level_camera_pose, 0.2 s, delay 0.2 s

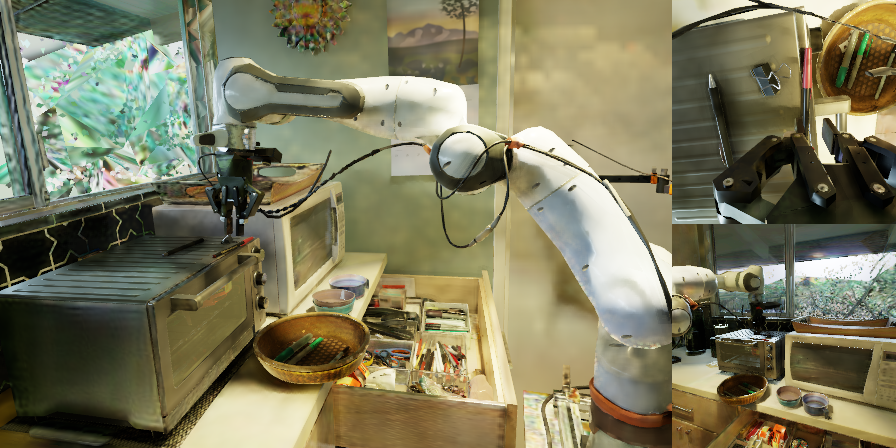R -229 212 926, -10 99 -6, 92 7 -39, 26. Camera 741, -1 22 98, 100 5 0
R443553482490599494592507461026

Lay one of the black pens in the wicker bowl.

R443553482490599493592507462026
